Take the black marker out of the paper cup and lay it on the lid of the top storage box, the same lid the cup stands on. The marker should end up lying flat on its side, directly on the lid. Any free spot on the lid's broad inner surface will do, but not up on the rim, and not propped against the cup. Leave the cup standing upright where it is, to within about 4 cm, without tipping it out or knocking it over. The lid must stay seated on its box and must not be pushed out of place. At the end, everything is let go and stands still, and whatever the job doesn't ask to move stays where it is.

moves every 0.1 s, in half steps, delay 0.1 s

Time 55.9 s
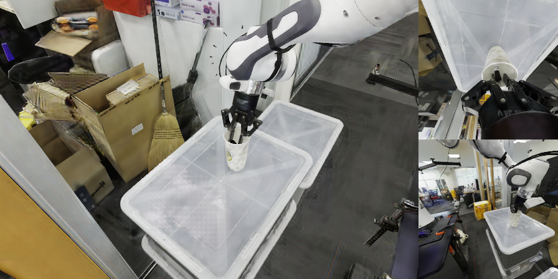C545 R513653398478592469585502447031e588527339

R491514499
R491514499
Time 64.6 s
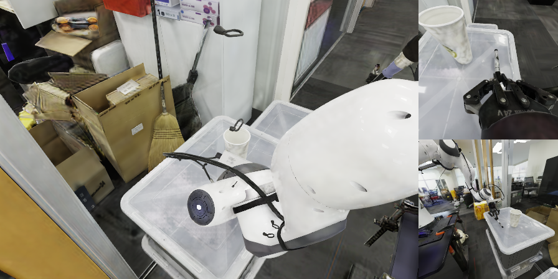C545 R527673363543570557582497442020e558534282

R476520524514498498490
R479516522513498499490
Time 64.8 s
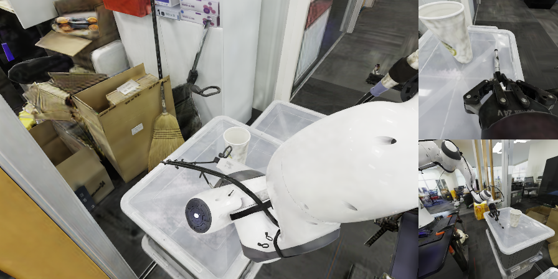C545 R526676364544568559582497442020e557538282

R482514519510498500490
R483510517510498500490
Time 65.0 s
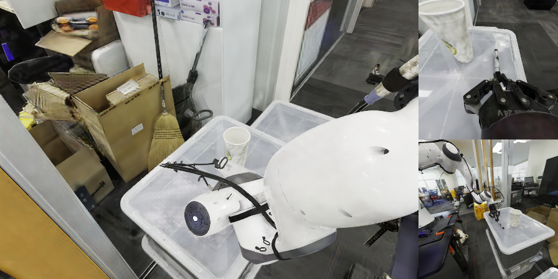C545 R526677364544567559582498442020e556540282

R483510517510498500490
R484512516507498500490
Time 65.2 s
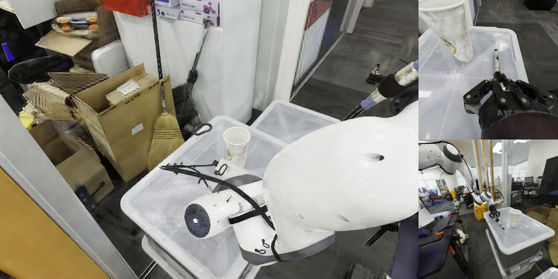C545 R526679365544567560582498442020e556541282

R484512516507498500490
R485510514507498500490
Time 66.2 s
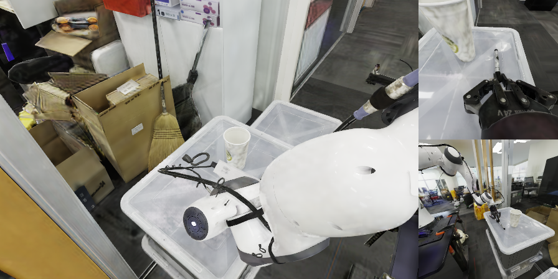C545 R524681366543566562582500443020e556545282

hold
hold
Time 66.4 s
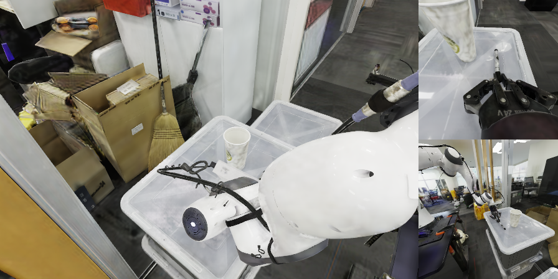C545 R524681367543565562582500443020e556545282

hold
hold
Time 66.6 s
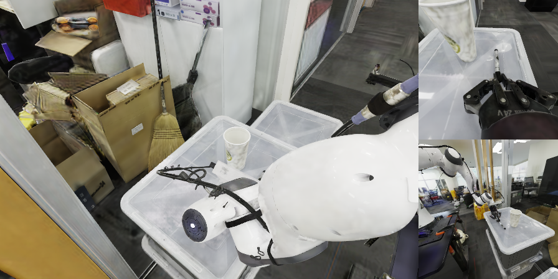C545 R524681367543565563582500443020e556546281

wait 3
R504500498
R502500497
R502500497498500499518
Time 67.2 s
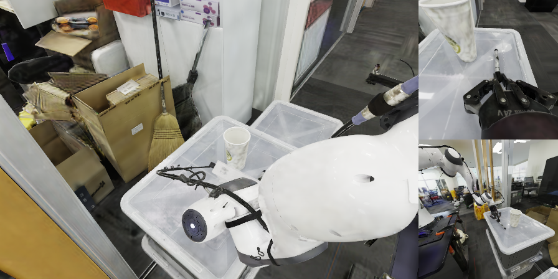C545 R524681367543565563582500443020e555546281

R502500497498500499518
R502500497498500499518
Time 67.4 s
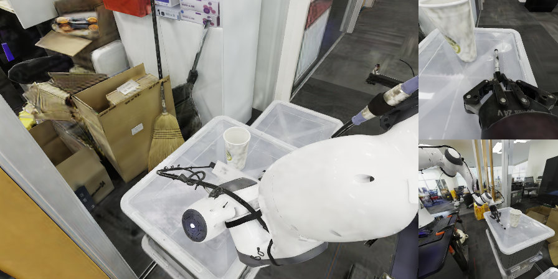C545 R524681367543565563582500443023e555546281

R502500497498500499510
hold
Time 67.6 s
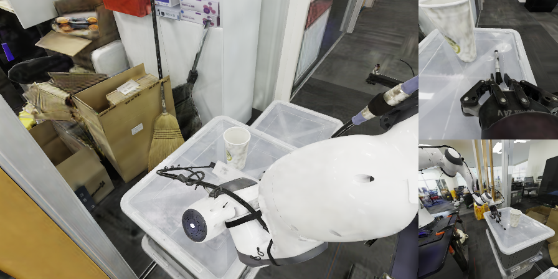C545 R524680367543565563582500443037e555546281

hold
hold
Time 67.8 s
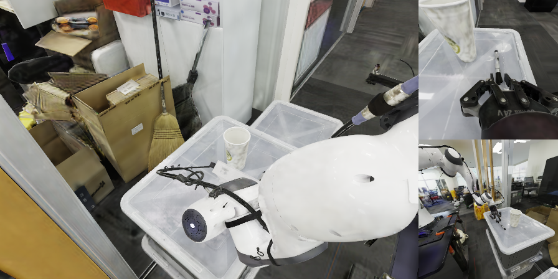C545 R524680367543565563582500443038e555546281

hold
hold
hold
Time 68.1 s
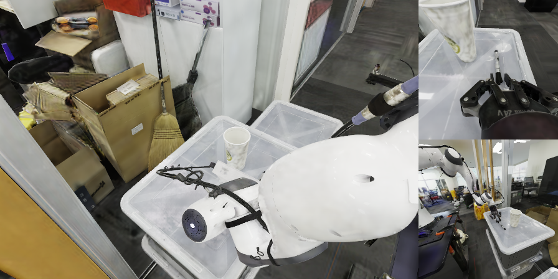C545 R524680367543565563582500443038e556546281

hold
hold
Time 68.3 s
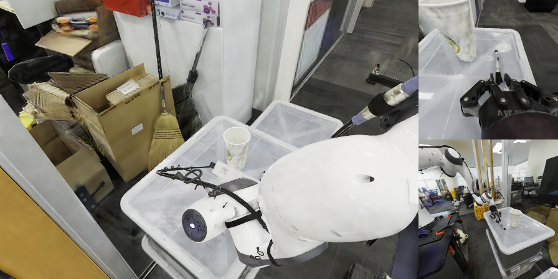C545 R524681367543565563582500443038e555546281

R497476493499500502540
R494450488499500502540
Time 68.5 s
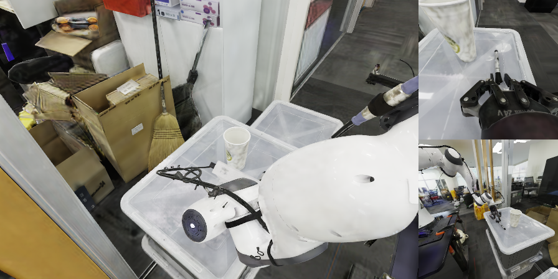C545 R524681367543565563582500443039e556546281

R486410478500500500540
R480376469500500500540
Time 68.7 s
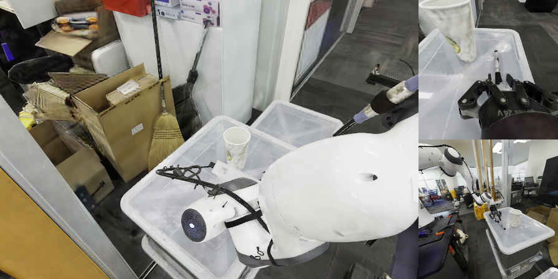C545 R523679366543565563582500443053e556544280

R478366462500500500531
R482368460499500502522
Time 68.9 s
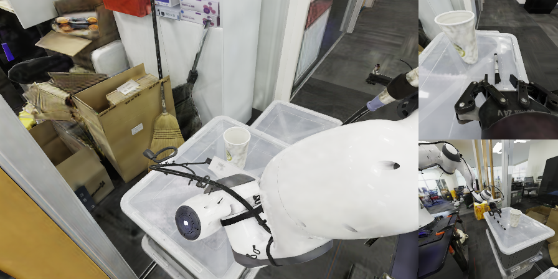C545 R521671364544565563582500443071e557538279

R492406473499500502514
R504444488500498500505
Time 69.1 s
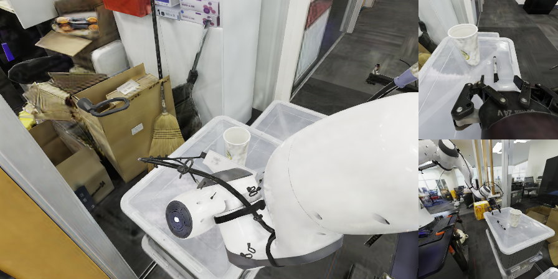C545 R518662360544565562582500443087e558531277

R509474501
R510490510
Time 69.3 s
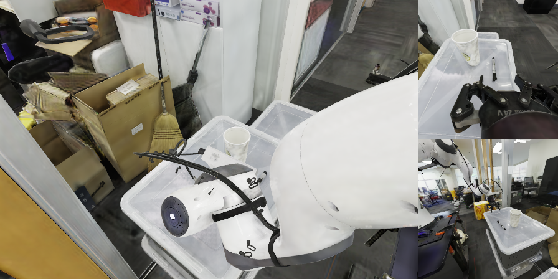C545 R518658358544566561582499442089e559527276

R504494512
R499492512
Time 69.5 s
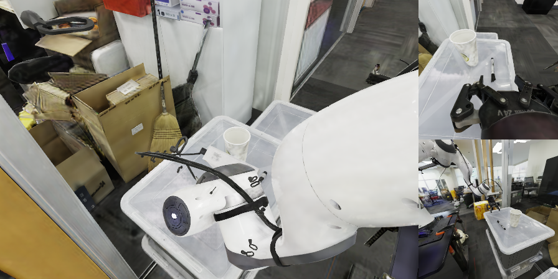C545 R520658358544566561582499442089e560527276

R495490511
R494492508
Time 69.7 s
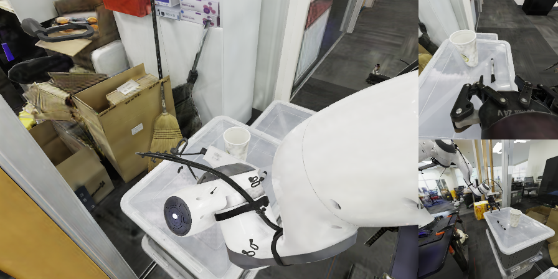C545 R520658359544565562582498443089e560527276

R495496504
R494498501
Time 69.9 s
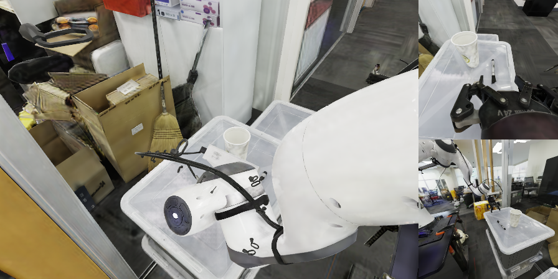C545 R520657360544565562582499443089e560527276

hold
hold
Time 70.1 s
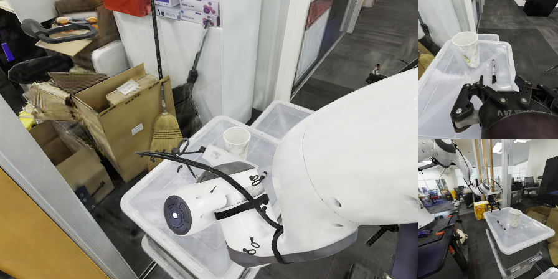C545 R519657360544565563583499444089e560527276

hold
hold
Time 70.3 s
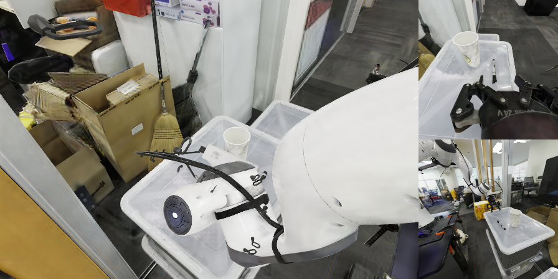C545 R519657360543565563583499444089e560527276

hold
hold
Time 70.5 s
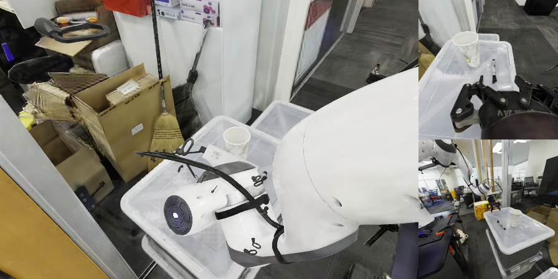C545 R519657360543565563583500444089e560526276

hold
hold
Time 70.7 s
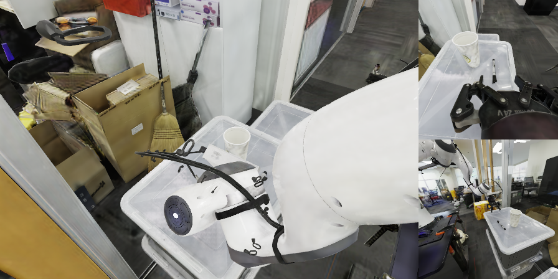C545 R519657360543565563583500443089e560526276

hold
hold
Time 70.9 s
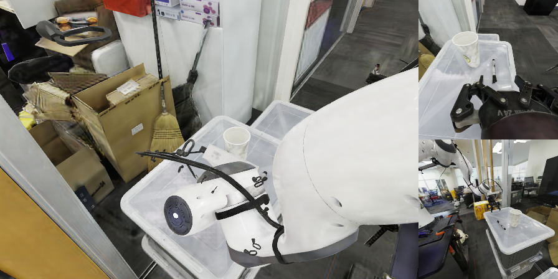C545 R519657360543565563582500443089e560526276

hold
hold
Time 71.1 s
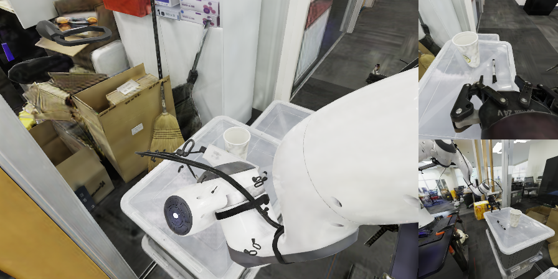C545 R519657360543565563582500443089e560526276

hold
hold
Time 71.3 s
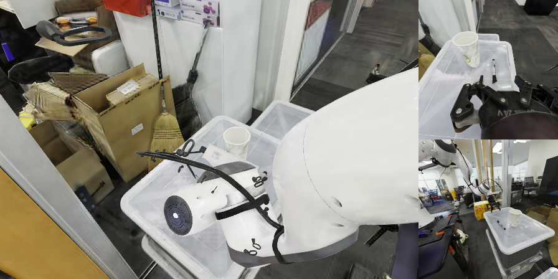C545 R519657360543565563582500443089e560526276

hold
hold
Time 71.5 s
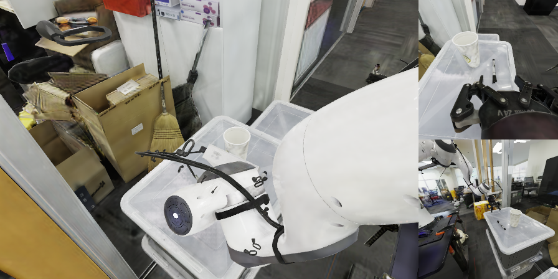C545 R519657360543565563582500443089e560526276

hold
hold
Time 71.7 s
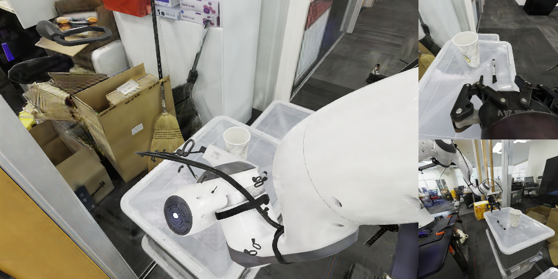C545 R519657360543565563582500443089e560526276

done
